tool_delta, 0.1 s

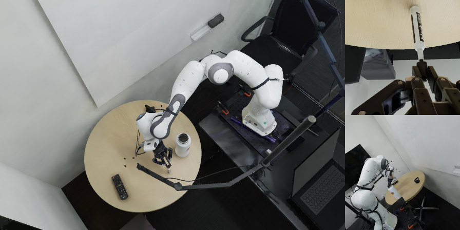R -24 1443 415, 42 71 -56, 80 -1 59, 17. Camera 1582, 0 89 46, 100 0 0

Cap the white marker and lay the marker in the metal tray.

R514495516501499500484
